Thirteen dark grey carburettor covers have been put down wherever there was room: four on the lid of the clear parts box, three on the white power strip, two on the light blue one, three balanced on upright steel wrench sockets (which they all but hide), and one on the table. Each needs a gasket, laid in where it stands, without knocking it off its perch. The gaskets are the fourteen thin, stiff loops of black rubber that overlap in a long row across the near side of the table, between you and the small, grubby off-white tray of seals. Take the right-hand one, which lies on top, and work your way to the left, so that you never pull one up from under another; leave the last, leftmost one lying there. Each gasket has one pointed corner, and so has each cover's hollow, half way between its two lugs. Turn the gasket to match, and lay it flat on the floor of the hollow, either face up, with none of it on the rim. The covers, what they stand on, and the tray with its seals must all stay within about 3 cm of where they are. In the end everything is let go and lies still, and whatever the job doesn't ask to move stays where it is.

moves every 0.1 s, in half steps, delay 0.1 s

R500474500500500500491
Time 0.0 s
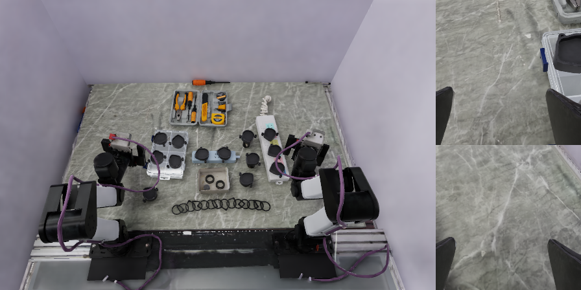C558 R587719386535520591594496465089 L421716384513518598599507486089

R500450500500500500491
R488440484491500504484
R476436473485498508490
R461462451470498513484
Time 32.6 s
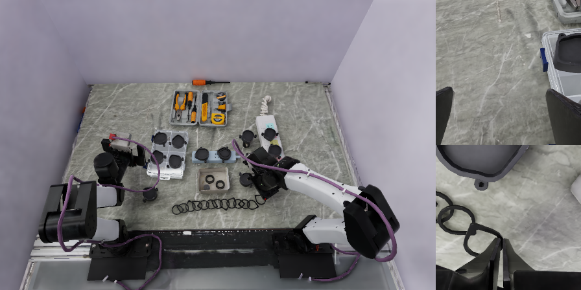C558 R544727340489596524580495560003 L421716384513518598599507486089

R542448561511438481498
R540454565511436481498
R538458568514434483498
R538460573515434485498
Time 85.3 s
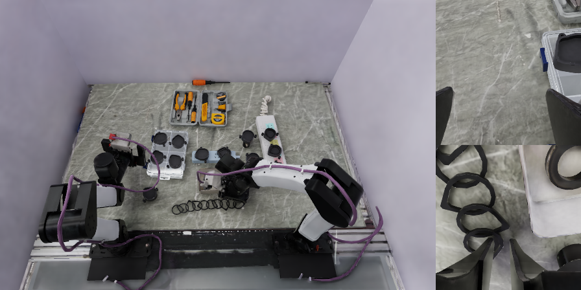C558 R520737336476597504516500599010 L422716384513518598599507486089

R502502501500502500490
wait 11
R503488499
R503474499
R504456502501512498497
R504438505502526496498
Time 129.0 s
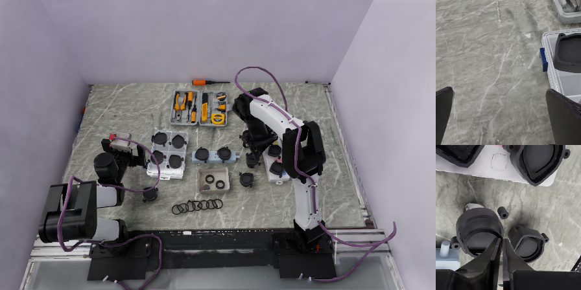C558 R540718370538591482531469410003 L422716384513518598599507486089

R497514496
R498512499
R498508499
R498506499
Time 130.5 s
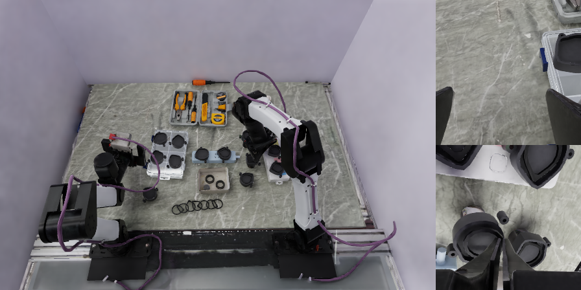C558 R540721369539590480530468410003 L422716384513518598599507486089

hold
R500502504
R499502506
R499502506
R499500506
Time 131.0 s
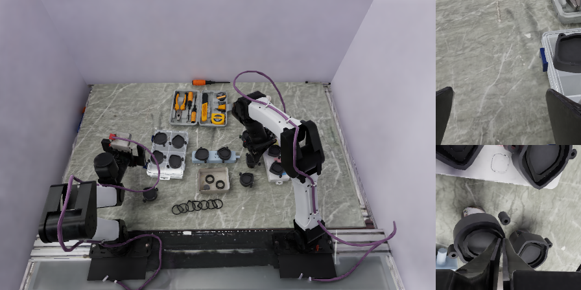C558 R540722369539590480530467410003 L422716384513518598599507486089

R499498506
R499496506
R499496506
R499496506
R499496506
R499496506
R499496506
R500496504
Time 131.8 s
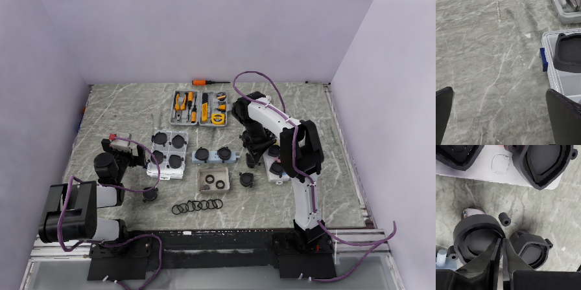C558 R540722369539590480530468410003 L422716384513518598599507486089

hold
hold
hold
R502500501500498500514
R502500501500498500510
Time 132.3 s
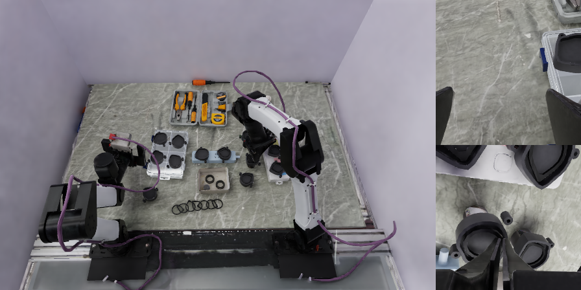C558 R539722370538590481530468410004 L422716384513518598599507486089

R502500501500500500508
hold
hold
hold
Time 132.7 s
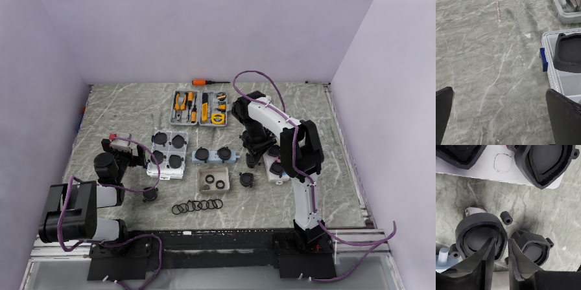C558 R539722370538590481531468410013 L422716384513518598599507486089

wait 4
R500478500504500502500 L500476500500500500492
R500456500507500504500 L500450500500500500492
R516444495512500507500 L526450487490498501486
R535434485517500507500 L550458475481496501492
R537442479513500505500 L548494474475496500494
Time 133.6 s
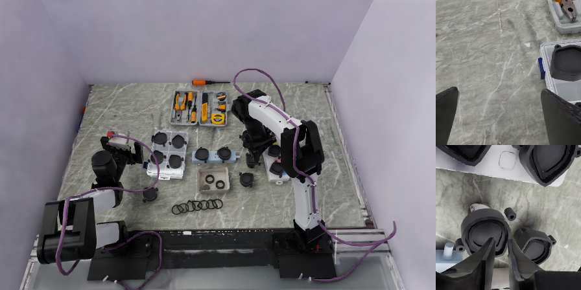C558 R539718370536592484532472409013 L425705383514514598598509484074

R549446477519500508540 L546532461462490500492
R555458478522500510540 L539548457453482502492
R560468473522500510540 L544538456455482503494
R563462480530500512538 L555518453462482502491
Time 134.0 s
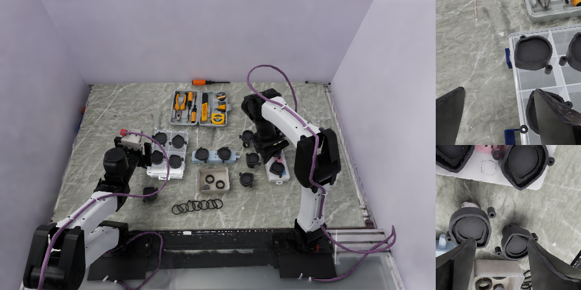C558 R547711366532594491532480407055 L438709377517530594598507480066

R561462488534498514534 L546516452461478504491
R558470486532498513519 L539522453463476505494
R541482495523498508500 L543522450463476505491
R520492502514496503500 L542526452462474507492
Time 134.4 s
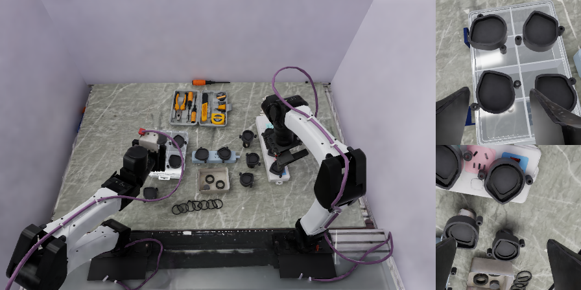C558 R555705363525597504531496405088 L449709370515544589598505481056

R505502507506496501500 L539526453462476507494
R503508504 L544524453463476505491
R504508500 L543522450465476506492
R504508500 L542522452468476505494
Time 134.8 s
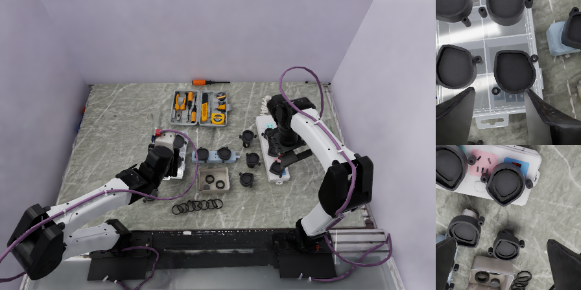C558 R555704364524597507533498406088 L460712364510559580599503485042

R504508500 L546522450468478505492
R503504499 L545522451468478505492
R504502500 L542518452469478506494
L547520451468480508491
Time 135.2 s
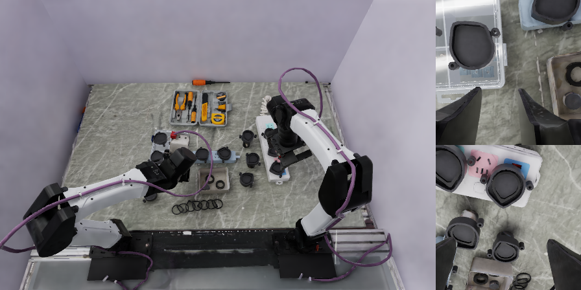C558 R556706364524597506533498406088 L472715357507571570599501488034

R503498499 L547522448467480507491
L543522450468482508494
L547524448467484507491
L548526444465486506492
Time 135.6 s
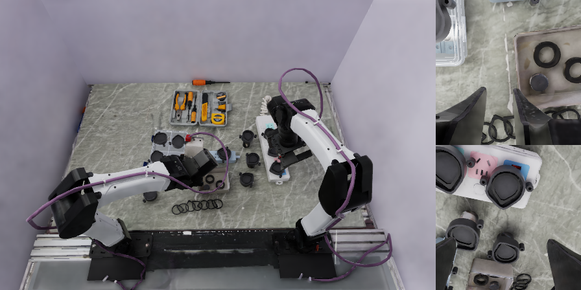C558 R556706364524597506533498406088 L482718351503581559600501494024

L550524445466486504494
L552528442463486505500
L549530443465488506500
L546528445465488506500
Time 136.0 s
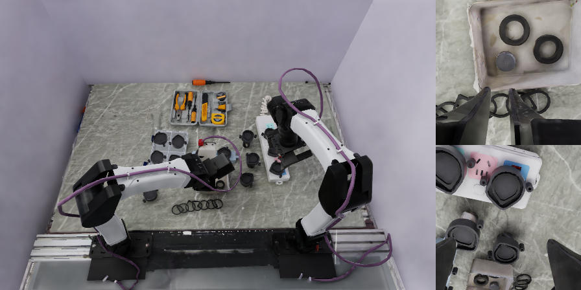C558 R556706364525597506533498406088 L494722344502589546600499498018

L527522455474490506500
L517518461476492507500
L512516466480492507500
L514516469480494507500
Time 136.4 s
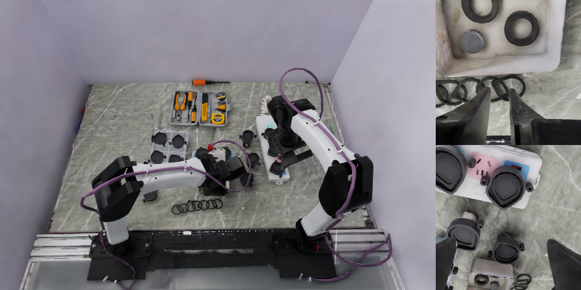C558 R556706364525597507533498406088 L500725340501593536600498501018

L512518470483494507500
L505514473485496508500
L502510476486496508500
L502508480489496508500
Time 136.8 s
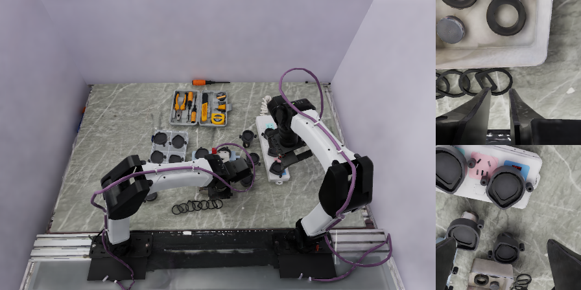C558 R556706364525597507533498406088 L504727337502595530600497503018

L503508481489496508500
L499510481490498510500
L498508483491498509500
L494506485493498510500
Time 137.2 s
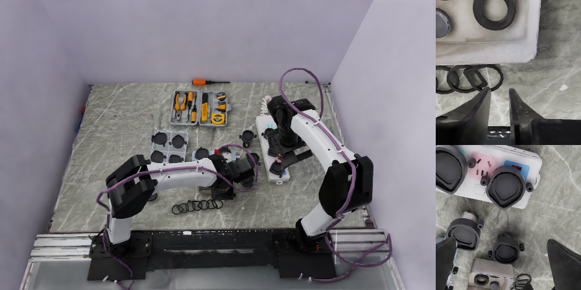C558 R556706364525597507533498406088 L506729336502596527600497503018

L489504487494498511500
L487502491495498509500
L485502490497498510500
L484502491497498510500
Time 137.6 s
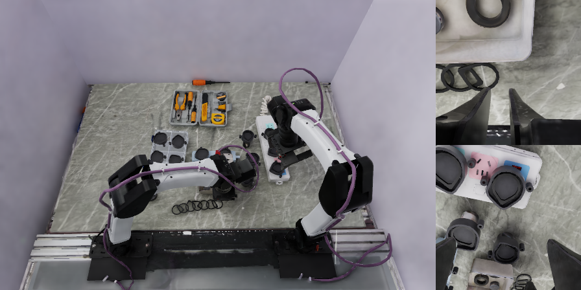C558 R556706364525597507533498406088 L507729335502596526600496504018

L484502491497498510500
L485502494497500510500
L489502496498500508500
L492500498
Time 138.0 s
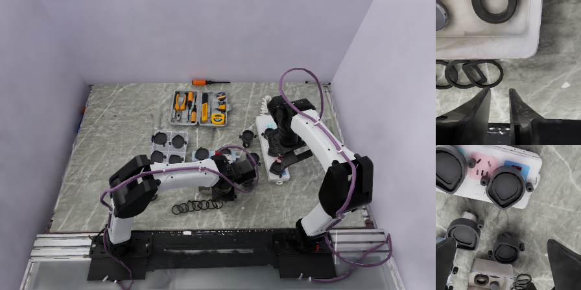C558 R556706364525597507533498406088 L506729334499597525600500504018

L496500500
hold
hold
hold
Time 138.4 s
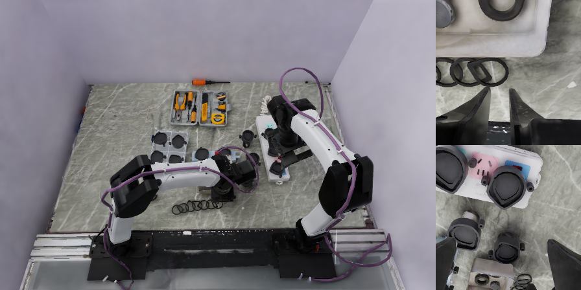C558 R556705364525597507533499406088 L505729334498597524600501504018

hold
L506510506
L508520507
L512526507
L511526508
L511524508
L510522507
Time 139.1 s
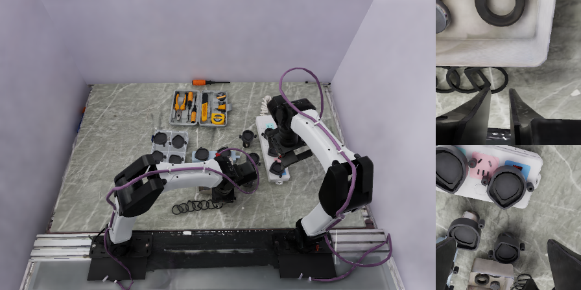C558 R556705364525597507533499406088 L505733334496597523600503504018

L508520507
L503518504
L499516502
L496514500
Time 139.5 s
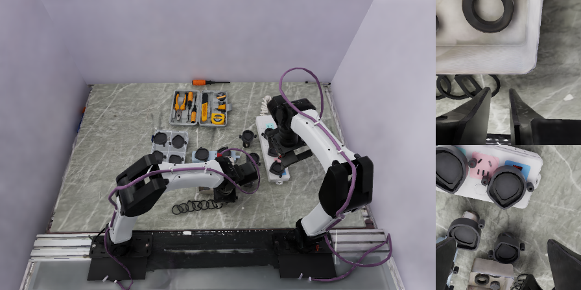C558 R556705364525597507533499406088 L507734335498597524600501504018

L493514501
L493518501
L493520501
L491520500
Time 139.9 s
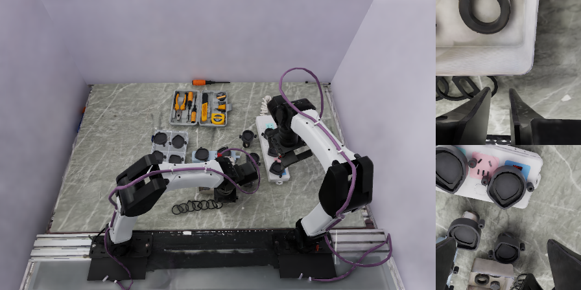C558 R556705364525597507533499406088 L507734335499597525600500504018

L489520499
L489518499
L489516499
L489514499
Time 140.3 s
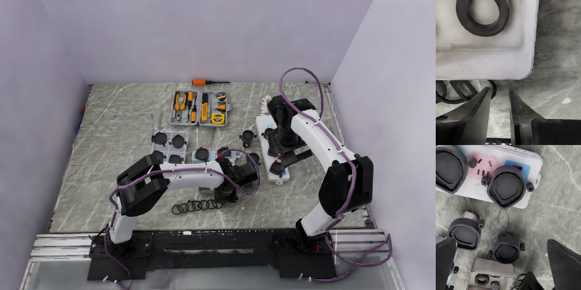C558 R556705364525597507533499406088 L508735335499597525600500504018

L489512499
L488512498499500502483
L489510499499500502483
L494506499499500502490
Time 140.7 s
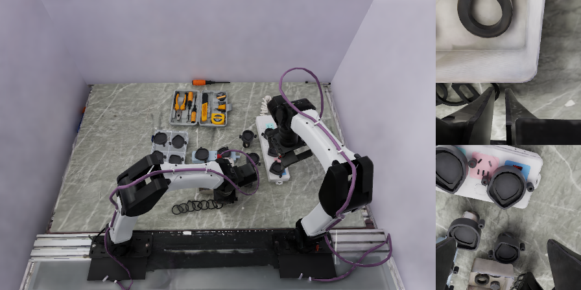C558 R556705364525597507533499406088 L507736334498597524600501504003

L496504498
L496504498
L496504500
L496504500
L496504498
L496504498
L496504498
L496504498
L496504498
L496504498
L496504498
L496490498
L497476496
L495444502501494498498
L492414507500488496498
L476380523501482494498
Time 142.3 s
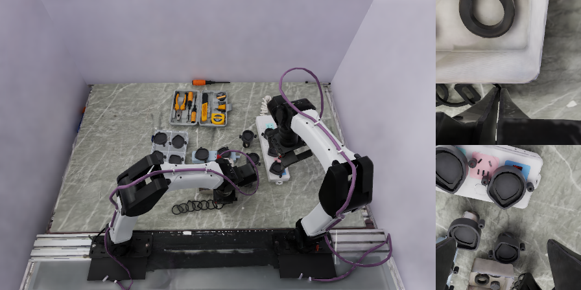C558 R556705364525597507533499406088 L505736334496597523600503505003

L473346542503476486498
L480366541506480485498
L462374552504478484498
L448390554501478489498
